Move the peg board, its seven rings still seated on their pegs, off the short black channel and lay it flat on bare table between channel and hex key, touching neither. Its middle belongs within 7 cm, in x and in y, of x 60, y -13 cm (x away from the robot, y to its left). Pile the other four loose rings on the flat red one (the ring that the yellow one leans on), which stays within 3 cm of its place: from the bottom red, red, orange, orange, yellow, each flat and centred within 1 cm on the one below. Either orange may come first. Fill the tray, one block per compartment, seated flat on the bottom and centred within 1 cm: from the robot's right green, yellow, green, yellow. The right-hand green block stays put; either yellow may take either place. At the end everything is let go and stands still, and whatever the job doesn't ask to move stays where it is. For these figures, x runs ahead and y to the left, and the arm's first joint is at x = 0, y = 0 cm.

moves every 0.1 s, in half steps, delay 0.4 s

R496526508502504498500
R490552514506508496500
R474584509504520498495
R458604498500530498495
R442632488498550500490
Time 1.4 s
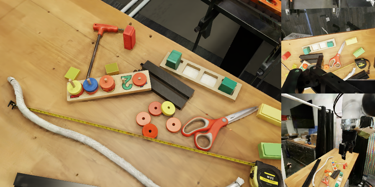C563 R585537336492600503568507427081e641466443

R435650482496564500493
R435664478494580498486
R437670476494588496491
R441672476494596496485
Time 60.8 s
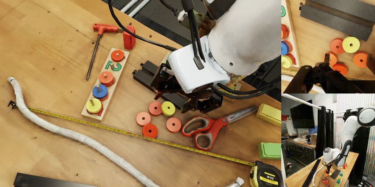C563 R516626309468595506588532465061e571478371

R502506502
hold
hold
hold
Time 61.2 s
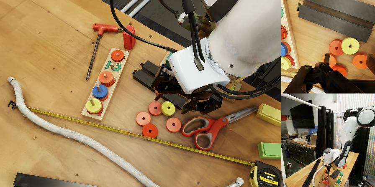C563 R516627309468595506588532464061e571479370

R500508504500506498500
R502516508498514496500
R502530508498518496500
R504542508496522494500
R502542504498516494500
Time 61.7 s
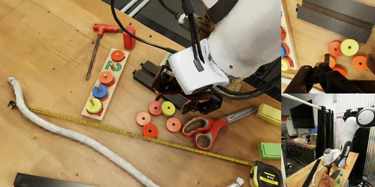C563 R516628309468595506588532464061e570480370

R500540498498512496500
R500532494498506498500
R500524492
R500514492
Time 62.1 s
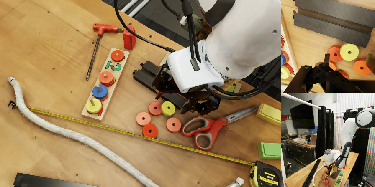C563 R517631311470595508585530458061e569481369

R498508494
R496504496
R496502496
R496502496
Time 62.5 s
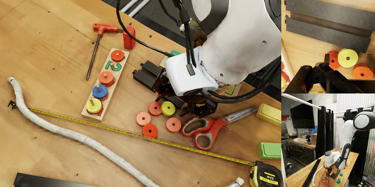C563 R517636311471595508584529455061e568484367

R498504496
R500504498500502498460
R500502500500502498460
R502502500500502498460
R502500500500502498460
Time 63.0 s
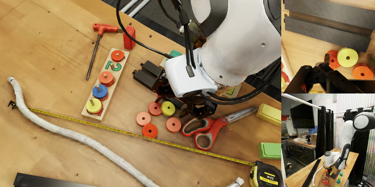C563 R517636311471595508584529455061e568484367

R502500500500502498460
R502500502502500498465
R502500502502498498465
R502500502502498500465
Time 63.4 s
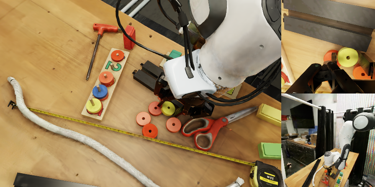C563 R517637311471595508584529454038e568485366

hold
hold
hold
hold
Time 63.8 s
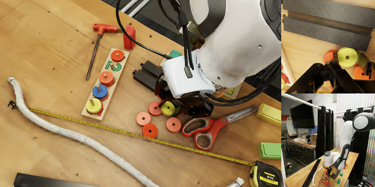C563 R517637311471596508584529453035e568485366

R499486514504500500490
R499470528508502502490
R497460526508502502490
R495448520
R491444518500506498490
R489442520498508496490
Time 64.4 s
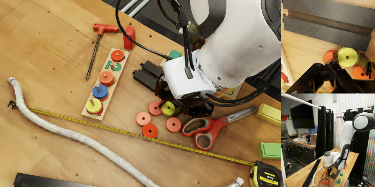C563 R517636311471595508584529454035e568485366

R465458521486530488490
R445474518475548481490
R431490540475572473490
R422502553477586467490
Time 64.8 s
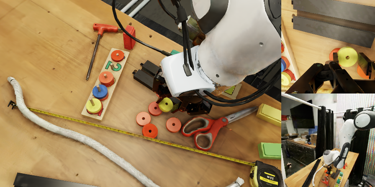C563 R515632312471595511583531454035e568483368

R424516551481584467490
R431526540485574471490
R448534510487552482490
R460536487486536492490
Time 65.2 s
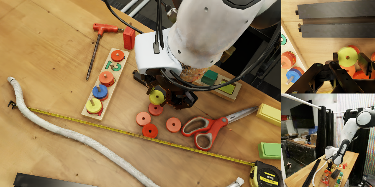C563 R508629316484598508571517431035e564482375

R477526479490520496490
R487516480494512500490
R489506484496508502490
R488500490496508504490
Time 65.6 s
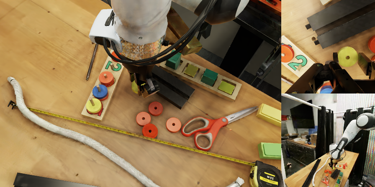C563 R498632323499600503544503410035e555485381

R488498492498508504490
R490498494498508504490
R492508496498506502490
R494518498
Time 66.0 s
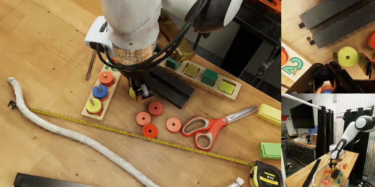C563 R497635321502600501541500409035e552488381

R496518500
R496514502
R494508502
R494504502
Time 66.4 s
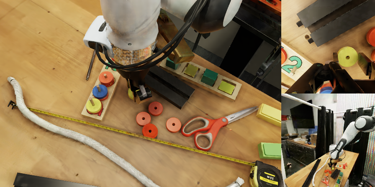C563 R496635320501600500538500408035e552488381

R494502504
R494500504
R496502504
R496502504
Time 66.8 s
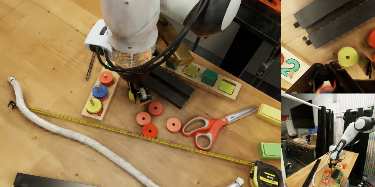C563 R497637320501600500538499407035e551490381

hold
hold
hold
hold
hold
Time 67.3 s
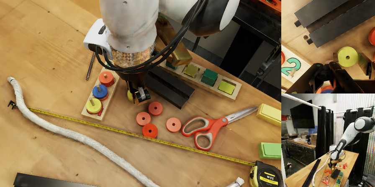C563 R496637320501600500537499407035e551490381

hold
hold
hold
hold
R500496500500500502514
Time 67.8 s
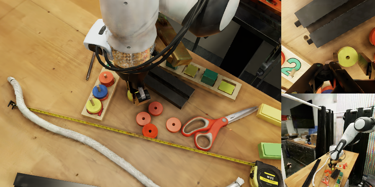C563 R496637321501600500537499407035e551490381

R500494500500500502514
R500494502500500500514
R500492504502500500508
R512472512506496500500
R521454521508490498500
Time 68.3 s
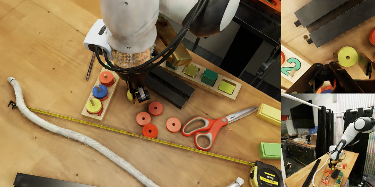C563 R496637320501600500537499407035e551490380

R518424487512464504500
R514400454516438513500
R536426433524412511494
R559462424530396507494
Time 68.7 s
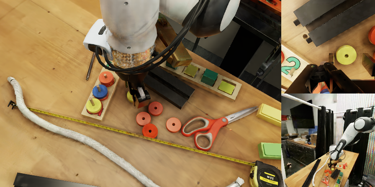C563 R496636320500600500537500407049e552489380

R563488424532398503500
R553500428530408503500
R528508435520432503500
R508512442510450502500
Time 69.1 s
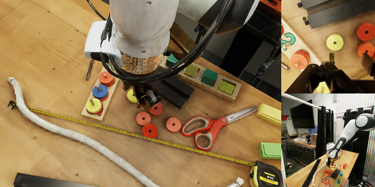C563 R497627312493600505562508422045e557486378

R495512466506470500500
R490510488504482498500
R490506500504488498500
R494502504504492498500
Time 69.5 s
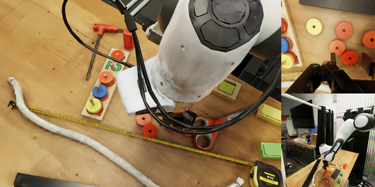C563 R506626300486598513587518455043e561487371

R494498506504492498500
R496498506504494498500
R496508506504494498500
R500518504
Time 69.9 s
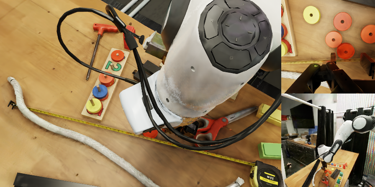C563 R506627296484598512590519461043e561489368

R502518500
R504514500
R502506498
hold
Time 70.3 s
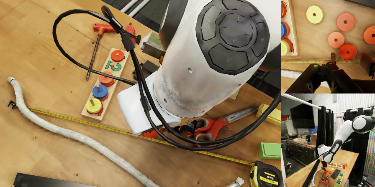C563 R505627297484598513591520464043e560490368

hold
hold
hold
hold
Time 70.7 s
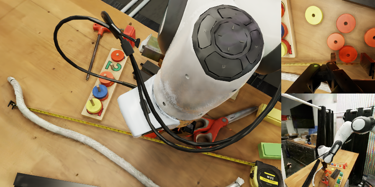C563 R505629297484598514592520465043e560491368

hold
hold
hold
hold
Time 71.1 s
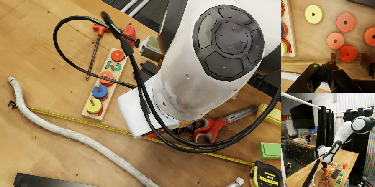C563 R505629297484598513592519465043e560491368

R502514500500496498514
R502528500500492498514
R500538500498492498511
R498542498498494498500
R496536494
R494530490
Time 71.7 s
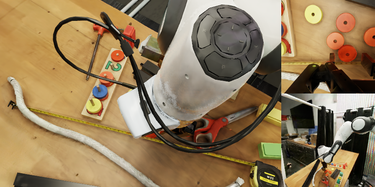C563 R505629297485598513592519465046e559491368

R492518490
R492510490
R492504490
R492502492
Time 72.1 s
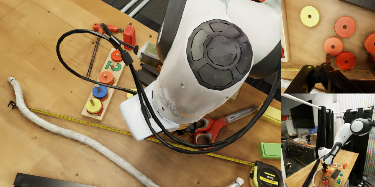C563 R506635298486598515593518469057e558494367

R492502492
R494502494
R494502498498500502460
R496502500500500502460
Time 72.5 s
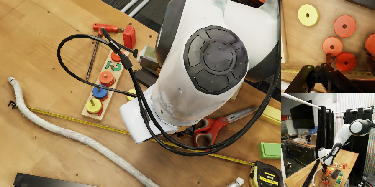C563 R506637298486598514593518469057e557495367

R498500500500500502460
R500500500500500502460
R502500498500500502464
R502500500500500500465
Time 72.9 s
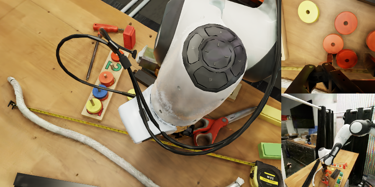C563 R506637297486598512593517468049e557496367

R504500500500500500465
hold
hold
hold
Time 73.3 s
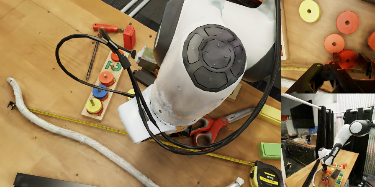C563 R505637297485598512593518469035e557496367

hold
R506488506
R510478512
R509476514
R509476516
R509474526504502500490
R511472536508502500490
R513464540508502500490
R513454540508502500490
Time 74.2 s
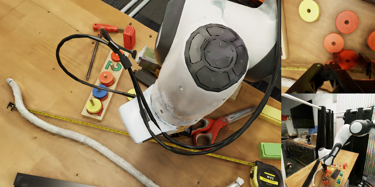C563 R505637297485598512593518469035e557495366

R511446538508502500490
R511442538506502498490
R516442551494502490490
R524446565485502481490
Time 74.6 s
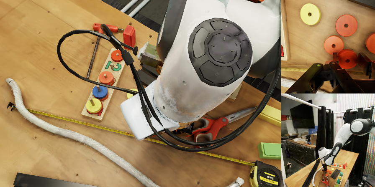C563 R506635298485598513593519470035e558493367

R531466579479500473490
R533486589477500469490
R528510567481500475490
R523528537487502482490
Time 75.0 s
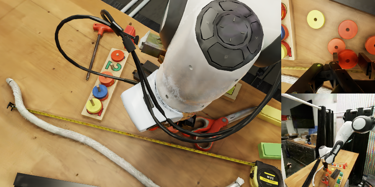C563 R506630301485598512593518469035e559489370

R520520513492500488490
R520510495494500490490
R518500489496500492490
R512494490496500494490
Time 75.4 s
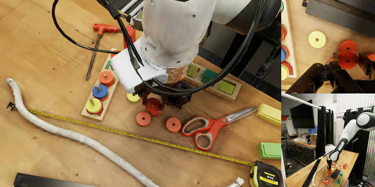C563 R507630312496600503595505468035e556485380

R506492494496500496490
R506492496496500496490
R504502498
R502512500
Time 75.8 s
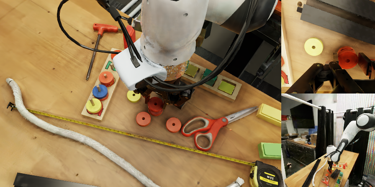C563 R509633313498600502595502468035e554486381

R502514502
R502512500
R502508500
R500504500
